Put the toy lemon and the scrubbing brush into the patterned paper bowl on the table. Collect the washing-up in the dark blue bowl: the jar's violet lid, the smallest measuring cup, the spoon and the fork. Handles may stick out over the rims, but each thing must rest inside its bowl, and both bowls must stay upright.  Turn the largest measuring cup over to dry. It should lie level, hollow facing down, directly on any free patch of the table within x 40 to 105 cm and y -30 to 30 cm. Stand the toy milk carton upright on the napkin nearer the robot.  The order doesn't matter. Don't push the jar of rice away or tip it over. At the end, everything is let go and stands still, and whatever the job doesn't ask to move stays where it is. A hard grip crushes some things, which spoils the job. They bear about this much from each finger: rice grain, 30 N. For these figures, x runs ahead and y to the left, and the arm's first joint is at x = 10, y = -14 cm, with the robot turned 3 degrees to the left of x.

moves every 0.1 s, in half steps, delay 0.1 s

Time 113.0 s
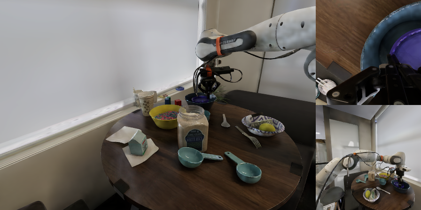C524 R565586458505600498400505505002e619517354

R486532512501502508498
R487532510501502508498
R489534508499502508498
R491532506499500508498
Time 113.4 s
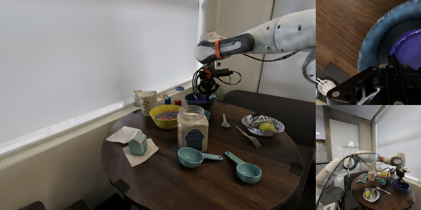C524 R564588459505600498400505505002e618518355

R490532504499500508498
R490532504499500506498
R488530502499500506498
R488524504499500508498
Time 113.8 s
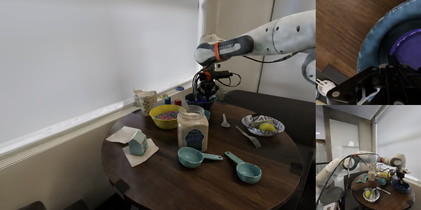C524 R564590459505600498400505505002e618518355

R488520504499500508498
R490518504499500508498
R490518504499500508498
R490518504499500508514
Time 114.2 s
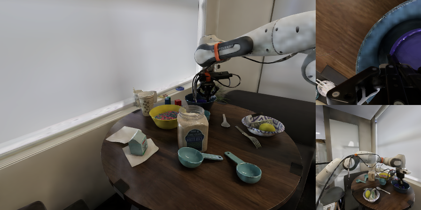C524 R564591459505600498400505505002e618519355

R494514503499500506512
R498508502499498504511
R498504502
hold
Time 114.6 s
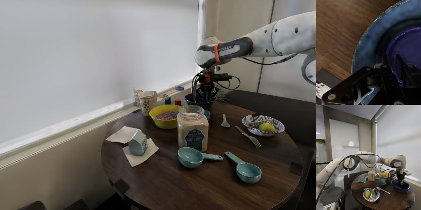C524 R563593460502600498400502506015e618519355

hold
hold
hold
hold
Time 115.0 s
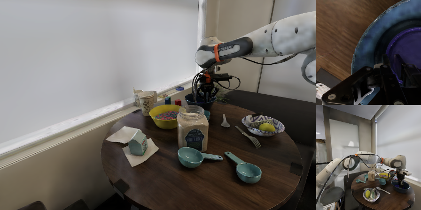C524 R563593460501600498400502505015e618519355

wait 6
R498460488
R496422476
R495392446500498500500
R498374415500496498500
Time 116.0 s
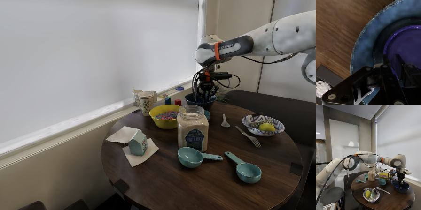C524 R561587459500600499400500504015e619516353

R503390394
R511418381497498494500
R518448377495500493500
R524474374495500493513
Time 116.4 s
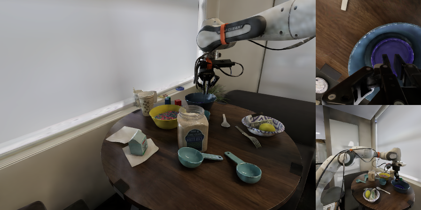C524 R558572447498600500400498500015e622507345

R526490374497500492513
R524496374499500494510
R522500401
R520500399502500498508
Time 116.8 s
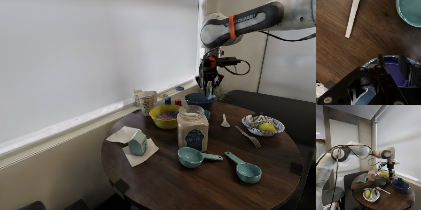C524 R558570435500600498400500498028e626500337

R520500397502500498508
R518500390502500498508
R517500404
R516498402504500499508
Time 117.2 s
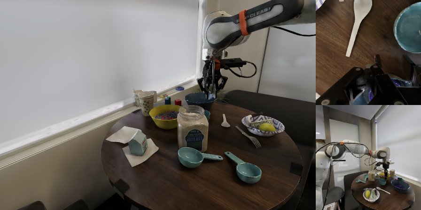C524 R557570422500600497400500497036e631494330

R518498398504500499508
R516500390504500497507
R517498406
R515498406504500499500
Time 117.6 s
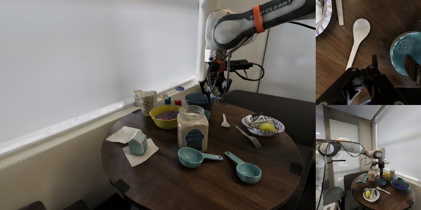C524 R557570410500600497400500495044e637489324

R515498404506498499500
R515498396
R516498412
R516498410506500499500
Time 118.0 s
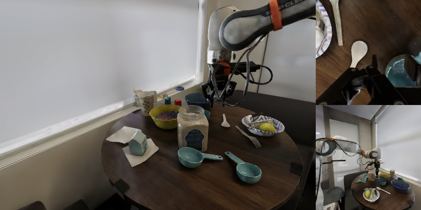C524 R556570397500600497400500493045e644487320

R517498408506500499500
R516500398506498499500
R517498416
R516498414506500499500
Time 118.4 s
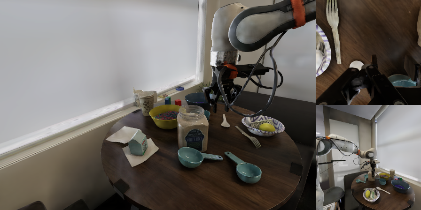C524 R555570383500600496400500491045e650485315

R516498412506500499500
R515500404506500499500
R516500422508500499500
R515502420508500501500
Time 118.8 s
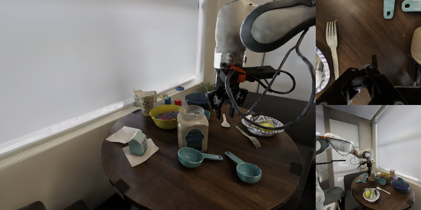C524 R554570372500600496401500489045e655484313

R517504416508500501500
R516506410508498501500
R516506426508500499500
R516508435508500501500
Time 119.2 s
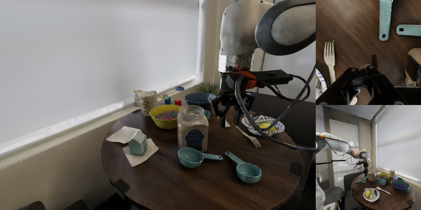C524 R553571360500600496401499487045e659483310

R518510446508500501500
R517512453508500501500
R518510459508502499500
R517508465508502499500
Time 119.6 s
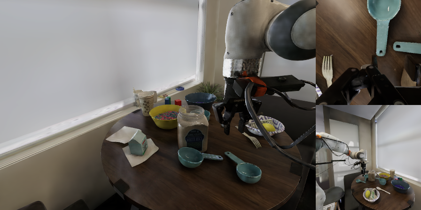C524 R553572352500600496401499486045e662483308

R516506471508502501500
R514504475508502501500
R515504479506502501500
R515504479506502501500
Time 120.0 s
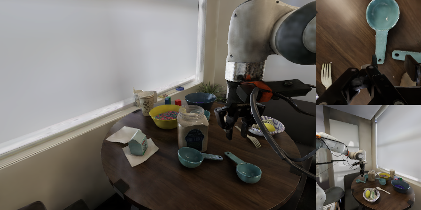C524 R553574347500600497401499485045e664483308

R513504480506502499500
R513502482506502499500
R514500486506504501500
R513500490506504501500
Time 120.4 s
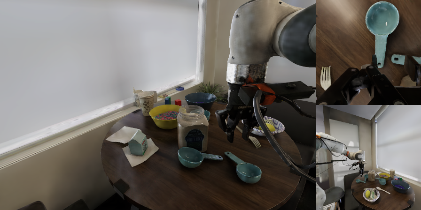C524 R553574345500600497401500485045e664483307

R515500493506504501500
R515498493506504501500
R513498494506502499500
R512498496506502499500
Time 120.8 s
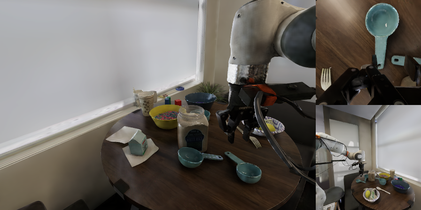C524 R554574345500600497401499486045e665483307

R510498498
R506500501
hold
hold
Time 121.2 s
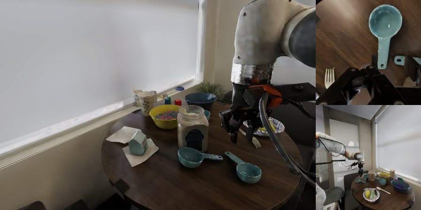C524 R555574344500600499401500486045e667483307

hold
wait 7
R496526501
R498552500
R500574500500498500500
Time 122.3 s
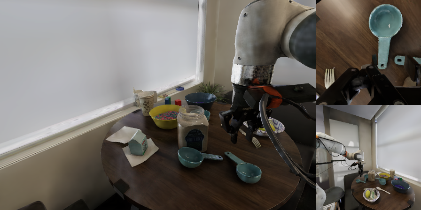C524 R555576344500600500401499486045e666483307

R502584500
R504582501
R505574503
R505560505
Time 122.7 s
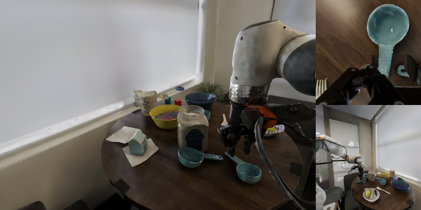C524 R554587344500600500401500486045e663483307

R505548505
R505534505
R505524503
R505514503
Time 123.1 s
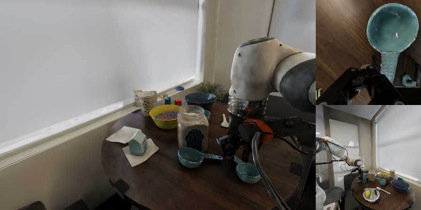C524 R554595344500600500401500486045e660483308

R503508504
R503504506
R503502506
R505502505498498500460
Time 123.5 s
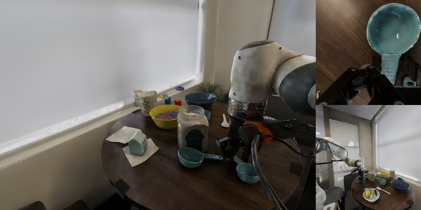C524 R554595344500600500401500486045e659483308

R505502503498498500460
R505502503498498500460
R502500502498498500467
R500500500498498500477
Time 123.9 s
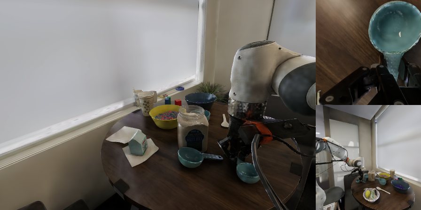C524 R555596344500600500401500486021e659483308

R500500498498500500478
R499500496498500500478
R499500496498500500478
hold
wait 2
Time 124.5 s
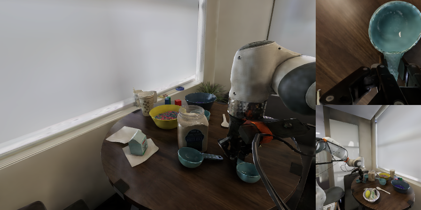C524 R555596345500600500401500485021e659483308

hold
R499486496
R502472498
R502446498
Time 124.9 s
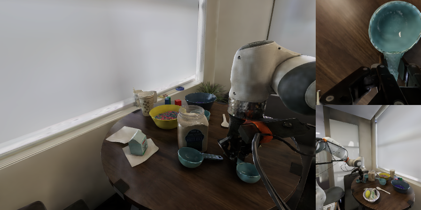C524 R555595344500600499401499485021e660483308

R502422500
R504398497
R504386497
R505410495
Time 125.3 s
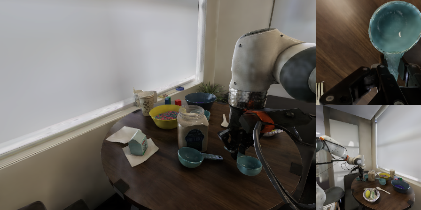C524 R554585345499600499401499485021e663483307

R505442495
R506470497
R506486497
R506490497
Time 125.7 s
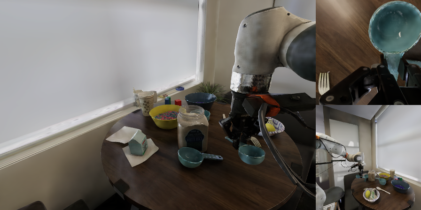C524 R554579344498600499401498485021e666483307

R504490497
R502490500
R500490502
R501494504
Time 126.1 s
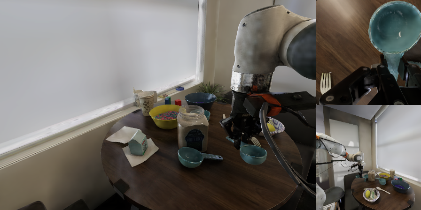C524 R555578344499600499401499485021e666483307

R501498504
hold
hold
hold
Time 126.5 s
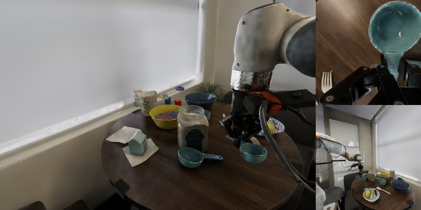C524 R555578344500600499401500485021e666483306

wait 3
R499494531504498501490
R498484559504494501490
R496476586507488503490
R496482572504488501490
R495482578504486501490
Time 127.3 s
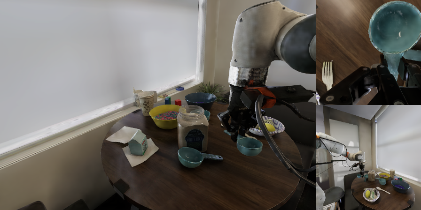C524 R555576351499600500401499484021e665483307

R495480580504486501490
R495476592506484501490
R496482572504486501490
R496482576504486499490
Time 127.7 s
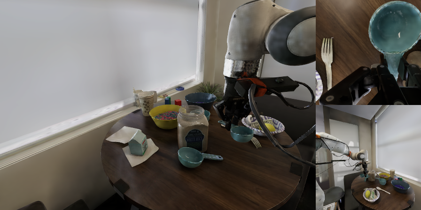C524 R554573362497600502402497479021e662483309

R495482580504484499490
R495478592506482501490
R496484574506486501490
R497488578506486501490
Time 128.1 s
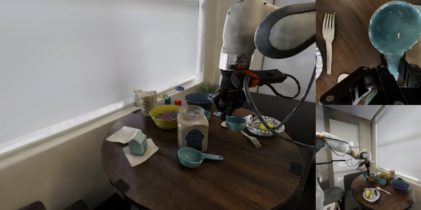C524 R554570373496600504403497474021e659483311

R493490582506484501490
R493490594506482501490
R492494576504486501490
R489496581504486501490
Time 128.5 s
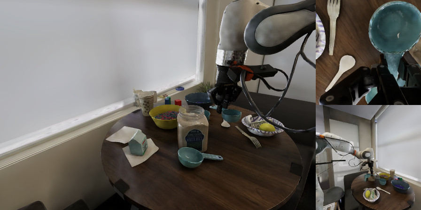C524 R554568384495600505405497469021e656484313

R485498583505484503490
R485498594505482503490
R484500574503486506490
R482500578503486506490
